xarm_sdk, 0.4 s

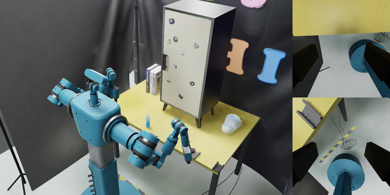R 386 -427 125, 26 -2 -96, -68 -72 -17, 72. L 464 418 145, 2 1 -100, 1 -100 -1, 72. Base. Camera -709 -1052 1454, 61 56 -56, 68 -74 0
right.set_servo_cartesian([386.1, -426.6, 125.0, -169.9, -11.5, -45.3])
right.set_gripper_position(850)
left.set_servo_cartesian([464.5, 417.6, 144.6, -179.7, -0.9, 0.8])
left.set_gripper_position(850)
base.move(0.0, 0.0, 0.0)

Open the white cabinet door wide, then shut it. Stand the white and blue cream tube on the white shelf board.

left.set_servo_cartesian([464.4, 417.6, 144.4, -179.6, -0.8, 0.8])
base.move(17.8, 7.1, 0.1)
